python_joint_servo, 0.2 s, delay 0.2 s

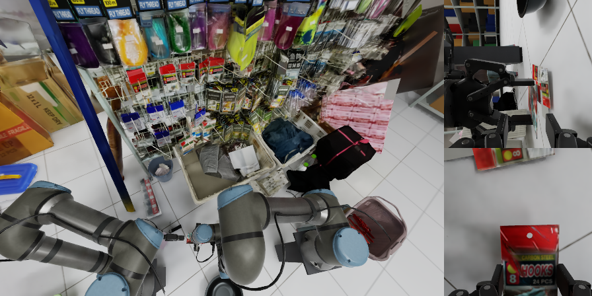R joints -2 -158 -111 8 88 188, 158 152 92, 3 14 -99, -99 17 0, 59. L joints -29 -181 -128 -41 70 267, 169 230 114, -17 -97 -17, 3 17 -98, 44. Camera 49 112 1250, 53 -16 -84, -16 -98 8
right.servo_j([-0.030, -2.751, -1.938, 0.136, 1.530, 3.279])
right.gripper.move(0.059)
left.servo_j([-0.505, -3.164, -2.235, -0.712, 1.221, 4.653])
left.gripper.move(0.044)

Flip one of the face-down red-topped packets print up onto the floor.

right.servo_j([-0.034, -2.788, -1.904, 0.061, 1.541, 3.275])
right.gripper.move(0.042)
